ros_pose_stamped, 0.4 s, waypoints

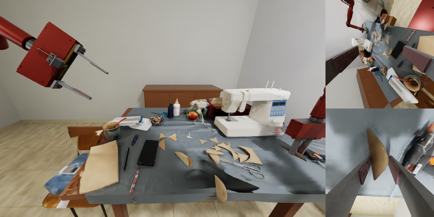R 516 -630 34, 0 0 -100, 8 -100 0, 36. L 462 228 361, 6 -80 -60, -33 55 -77, 94. Base. Camera 99 0 426, 92 1 -39, 2 -100 0
right_pose: {position: {x: 0.5160, y: -0.6302, z: 0.0340}, orientation: {x: 0.999, y: 0.042, z: 0.002, w: 0.000}}
right_gripper: {position: 0.0360}
left_pose: {position: {x: 0.4621, y: 0.2276, z: 0.3605}, orientation: {x: 0.161, y: -0.878, z: 0.447, w: 0.048}}
left_gripper: {position: 0.0940}
base: {forward: 0.0000, left: 0.0000, turn_left: 0.000}

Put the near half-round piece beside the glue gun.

right_pose: {position: {x: 0.5159, y: -0.6282, z: 0.0200}, orientation: {x: 0.999, y: 0.049, z: 0.002, w: 0.002}}
right_gripper: {position: 0.0254}
left_pose: {position: {x: 0.4617, y: 0.2284, z: 0.3606}, orientation: {x: 0.161, y: -0.879, z: 0.447, w: 0.047}}
